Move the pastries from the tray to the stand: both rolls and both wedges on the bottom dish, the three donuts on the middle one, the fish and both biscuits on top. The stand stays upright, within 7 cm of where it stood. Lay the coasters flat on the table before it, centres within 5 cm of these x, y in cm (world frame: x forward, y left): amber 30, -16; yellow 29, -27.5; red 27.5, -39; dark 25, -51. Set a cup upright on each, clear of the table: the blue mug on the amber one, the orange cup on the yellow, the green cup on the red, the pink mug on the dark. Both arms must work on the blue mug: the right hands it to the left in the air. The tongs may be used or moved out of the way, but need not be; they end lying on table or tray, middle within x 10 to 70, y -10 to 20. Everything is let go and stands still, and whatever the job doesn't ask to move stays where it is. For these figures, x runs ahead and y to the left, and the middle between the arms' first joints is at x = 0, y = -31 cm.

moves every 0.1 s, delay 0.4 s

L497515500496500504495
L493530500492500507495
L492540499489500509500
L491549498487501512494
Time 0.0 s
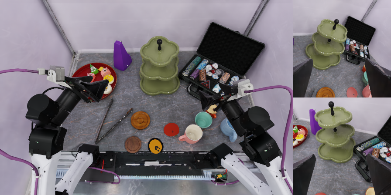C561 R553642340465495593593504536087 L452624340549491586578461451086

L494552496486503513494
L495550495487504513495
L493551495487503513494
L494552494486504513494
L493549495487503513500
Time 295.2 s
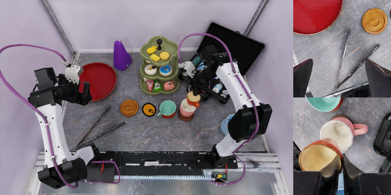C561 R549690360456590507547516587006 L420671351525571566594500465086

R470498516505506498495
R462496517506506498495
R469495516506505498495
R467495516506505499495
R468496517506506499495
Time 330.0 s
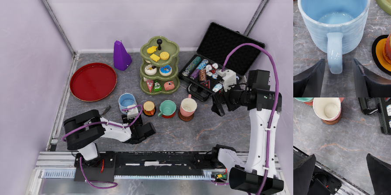C561 R571674338464577552583501556087 L469727349476531592597501526044

L507484468
L501478468501499503500
L489474472500497506500
L485457477500497507510
L487444480500497507510
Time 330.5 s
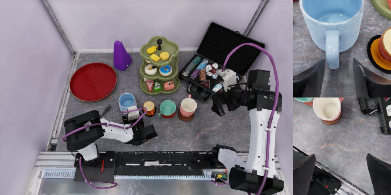C561 R571674338464577553583501556087 L472723346477529593597497525044

L486456486499498507507
L484472490498497506500
L482490493498498507500
L486499494497498507500
L490501495498498505500
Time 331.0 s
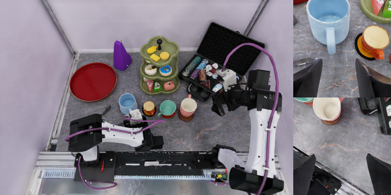C561 R571674338464577553583501556087 L477710338478528594597494525054

L492501495498499505500
L494501495498499504500
L496502496498499503500
L497502497
L499502499
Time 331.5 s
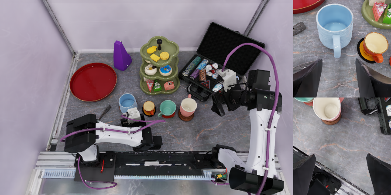C561 R571674338464577553583501556087 L474705337476527593597496526054

hold
hold
hold
L495499510492500498500
L488498519484499497500
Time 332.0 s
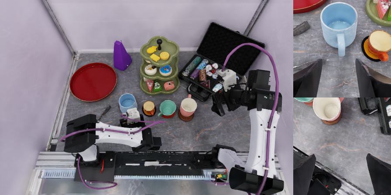C561 R571674338464577553583501556087 L472705336475528593596500526054

L483496526477500495495
L483495530474501495495
L489500528472505498494
L492505527470508499500
L494504527470509498500
L496496529472509494500
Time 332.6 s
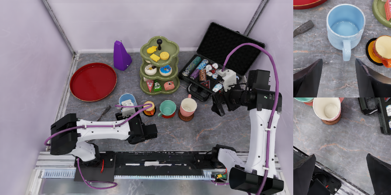C561 R571674338464577553583501556087 L467703341472541587595498532052

L504494521481509493500
L504496519482509494495
L502500517483508495495
L499498519483507495500
L497497516488505496500
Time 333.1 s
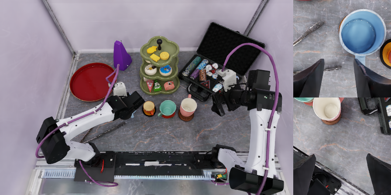C561 R571674338464577553583501556087 L457703351471569566594508534048

L499497512490505497500
L501498510491505497500
L500497512492504497500
L498497513493503497500
L497496512494503497500
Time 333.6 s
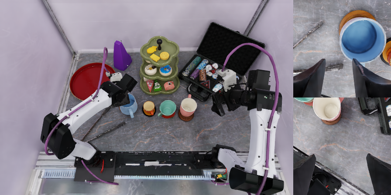C561 R571674338464577553583501556087 L455702357477583551595509529043

L498496513494503497500
L498496513494502497500
L500497511497502498500
L501498508499502498500
L502498506500502498500
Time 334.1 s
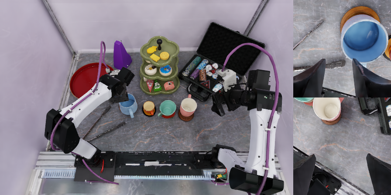C561 R571674338464577553583501556087 L454701358479588542596511526043

L502498507501502498500
L502498508502502498500
L502497510502502498500
L502497510503501498500
L503497509503501498500
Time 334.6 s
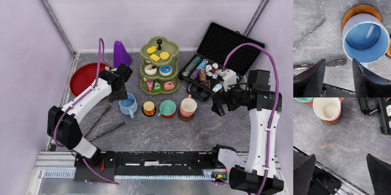C561 R571674338464577553583501556087 L453701359480591537596512524043

L503499507503500498500
L503500504
L502500503
hold
hold
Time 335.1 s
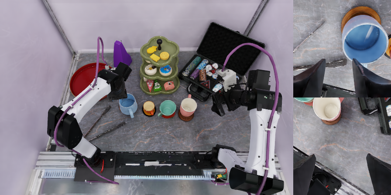C561 R571674338464577553583501556087 L453701361481591538597510523043

hold
hold
L499515500
L498530502
L497541502
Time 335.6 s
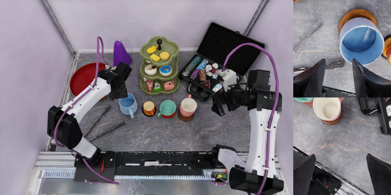C561 R571674338464577553583501556087 L454700362482590539597509523043

L497544502
L499534504
L501525505
L501517504
L500514502
L499511499
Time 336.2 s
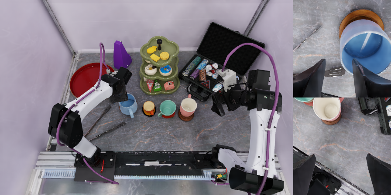C561 R571674338464577553583501556087 L453712362481591538597510524043

L498509497
L497508496
L497507495498501502500
L497507494497501502500
L497506494497501502500
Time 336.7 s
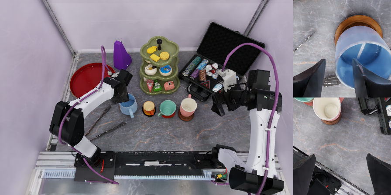C561 R571674338464577553583501556087 L454715364483590541597508524043

L498504496498501501460
L498502497499500501460
L499501498499500501470
L501500499500500500495
L501500499500500499495
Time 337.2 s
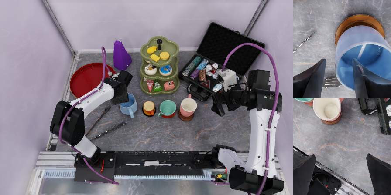C561 R571674338464577553583501556087 L454717364482590540597509524037

L501500499500500499495
L501490500
L500481501
L499480503
L499479507
L500479515503499498495
L501481518505499498495
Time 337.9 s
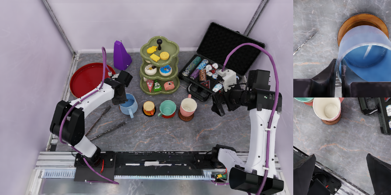C561 R571674338464577553583501556087 L453717363481590539597510523006

L502483516505500498495
L502484512505500499495
L503484512505501499495
L503484512505500498495
L503484513505500498495
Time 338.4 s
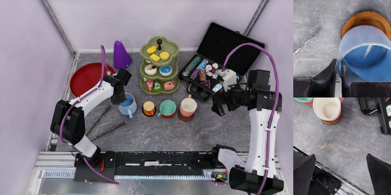C561 R571674338464577553583501556087 L451715363480592535596512523006

L503485512505500498495
L502490508504500499495
L501496503
L500499500
hold
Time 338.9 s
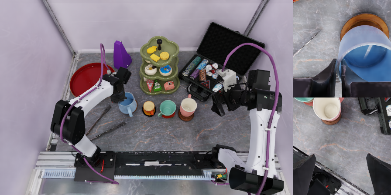C561 R571674338464577553583501556087 L452712365481591537597510523006

L499503503
L498507505
L497509506
L497511507
L498514505
L499517502
L499519500
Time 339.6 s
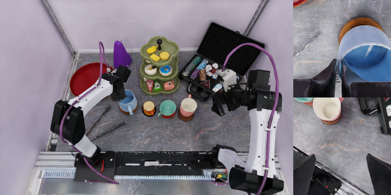C561 R571674338464577553583501556087 L452712366482590539597510523006

L499518499
L499517499
L499514500
L499513500
L499512499
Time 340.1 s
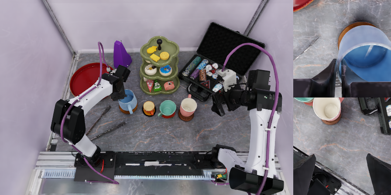C561 R571674338464577553583501556087 L452713368482590540597509523006

L499511499
L498511498
L498511498
L498510498
L499506499
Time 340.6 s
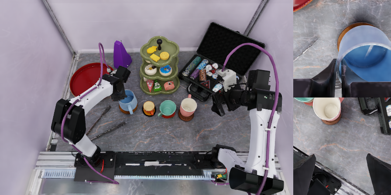C561 R571674338464577553583501556087 L452714368482590540597509523006

L500502501
hold
hold
L500501501500500500525
L499501500500500500525
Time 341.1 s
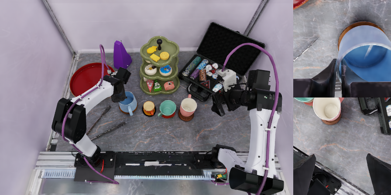C561 R571674338464577553583501556087 L452717367482590539597510523006

L499501499499500500522
L498501496
L498501495
L498501495
L498501495
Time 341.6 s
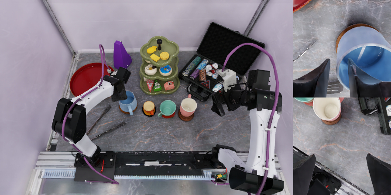C561 R571674338464577553583501556087 L452717369483590541597508523029

L499480492
L500458491
L500441486499500500508
L500431482501500499508
L493435465500500500528
L490440452499500500523
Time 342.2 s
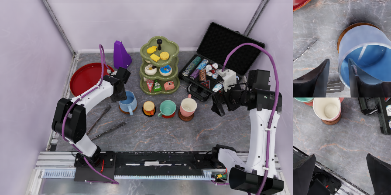C561 R571674338464577553583501556087 L451715367481591538597511523030

L492460459498500501516
L494476472
L497490486
L500496494
L501496497
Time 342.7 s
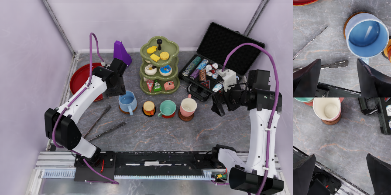C561 R571674338464577553583501556087 L450694361483590540597508523059

L502495500
L501496502
L501496502
L500498502
hold
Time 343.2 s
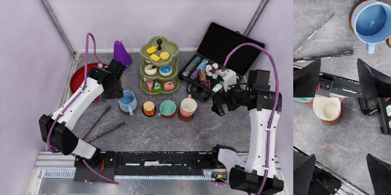C561 R571674338464577553583501556087 L449691355481591537597510523060

hold
hold
hold
hold
hold
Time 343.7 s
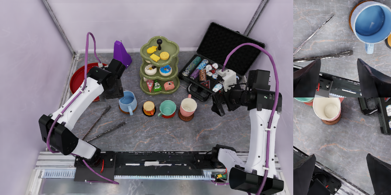C561 R571674338464577553583501556087 L449690356481591538597510524060

hold
hold
hold
hold
hold
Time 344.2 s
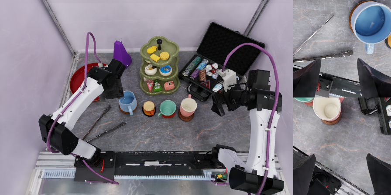C561 R571674338464577553583501556087 L449690356481591538597510524060

hold
hold
hold
hold
hold
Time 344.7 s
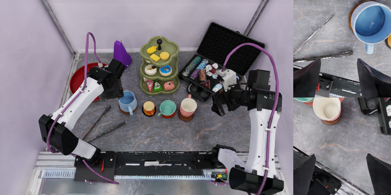C561 R571674338464577553583501556087 L449690356481591538597510524060

done
